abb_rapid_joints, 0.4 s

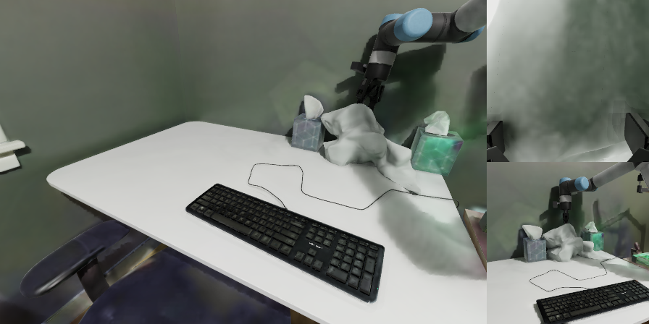R joints -244 -62 84 -103 -81 -44, 428 -487 192, 8 21 -97, -35 -91 -23, 85. Camera 356 456 390, 48 -76 -44, -85 -53 0
MoveAbsJ [-244.3,-61.7,83.7,-103.0,-80.5,-43.9], vmax, fine, tool0;
g_MoveTo 84.9;

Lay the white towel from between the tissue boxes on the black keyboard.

MoveAbsJ [-244.0,-61.0,85.2,-105.2,-80.4,-43.6], vmax, fine, tool0;
